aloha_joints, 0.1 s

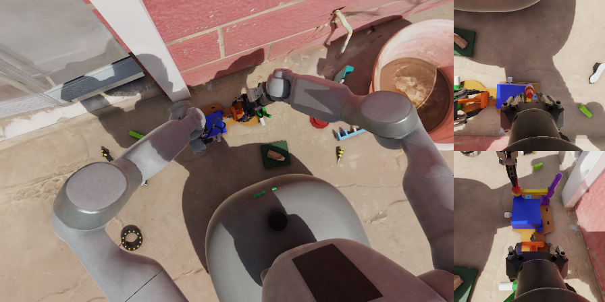R joints -2 78 -83 37 43 0 -37, 506 3 29, 1 50 -86, 100 -1 0, 60. L joints -22 -66 107 -74 22 -20 35, 456 170 105, 0 0 -100, -7 100 0, 35. Camera 312 99 1142, 5 -2 -100, -32 -95 0
[-0.377, -1.148, 1.868, -1.296, 0.383, -0.356, 0.617, 0.37, -0.040, 1.365, -1.450, 0.642, 0.754, -0.008, -0.646, 0.62]

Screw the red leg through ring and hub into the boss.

[-0.327, -1.103, 1.765, -1.292, 0.091, -0.090, 0.759, 0.37, -0.040, 1.365, -1.450, 0.642, 0.754, -0.008, -0.646, 0.19]
